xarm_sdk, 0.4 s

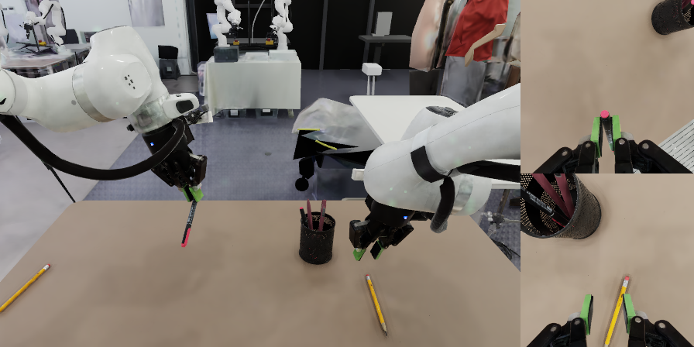R 504 -234 85, 16 21 -96, 26 -95 -16, 34. L 551 137 204, 2 -32 -95, -38 -88 29, 10. Camera -108 -11 593, 89 1 -46, 1 -100 -1
right.set_servo_cartesian([504.0, -233.8, 84.9, -170.4, -12.1, 13.4])
right.set_gripper_position(352)
left.set_servo_cartesian([551.4, 137.0, 204.0, 163.2, -8.2, -20.8])
left.set_gripper_position(102)

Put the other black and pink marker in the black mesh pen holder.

right.set_servo_cartesian([496.5, -239.1, 72.8, -173.7, -4.0, 6.5])
right.set_gripper_position(358)
left.set_servo_cartesian([559.2, 101.7, 213.0, 161.5, -17.1, -25.9])
left.set_gripper_position(5)
